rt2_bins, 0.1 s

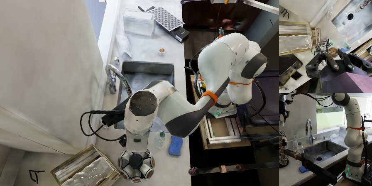R 573 317 414, 11 3 -99, -76 -64 -10, 44. Camera 555 485 1162, -2 -45 -89, -100 3 0

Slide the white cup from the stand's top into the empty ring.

0 128 120 124 141 136 116 245
